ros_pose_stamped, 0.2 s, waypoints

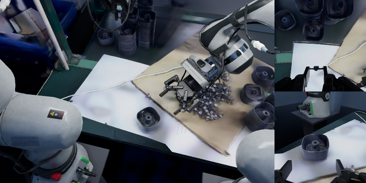R 281 -18 56, -62 64 -45, 71 70 2, 90. L 506 216 254, 0 -5 -100, -1 -100 5, 32. Camera -121 -2 725, 54 13 -83, 23 -97 0
right_pose: {position: {x: 0.2806, y: -0.0184, z: 0.0565}, orientation: {x: -0.324, y: -0.788, z: -0.207, w: 0.480}}
right_gripper: {position: 0.0896}
left_pose: {position: {x: 0.5057, y: 0.2156, z: 0.2541}, orientation: {x: 1.000, y: -0.003, z: -0.001, w: 0.025}}
left_gripper: {position: 0.0318}

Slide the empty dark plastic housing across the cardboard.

right_pose: {position: {x: 0.2763, y: -0.0182, z: 0.0592}, orientation: {x: -0.323, y: -0.788, z: -0.202, w: 0.483}}
right_gripper: {position: 0.0893}
left_pose: {position: {x: 0.5052, y: 0.2158, z: 0.2537}, orientation: {x: 1.000, y: -0.004, z: -0.001, w: 0.026}}
left_gripper: {position: 0.0000}
